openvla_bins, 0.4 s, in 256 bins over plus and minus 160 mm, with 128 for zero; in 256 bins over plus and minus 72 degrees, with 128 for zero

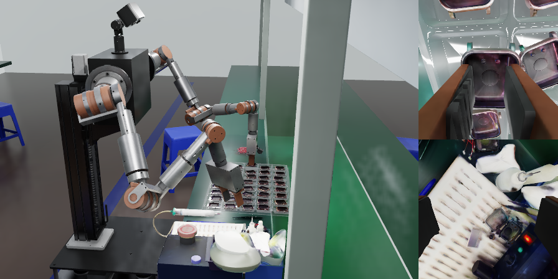R 85 213 1518, 30 89 34, 55 13 -82, 68. L 211 111 2124, 0 96 29, -17 29 -94, 19. Camera 874, 0 -94 -34

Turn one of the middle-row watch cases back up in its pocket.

141 81 197 139 112 119 234 111 109 69 75 122 134 106
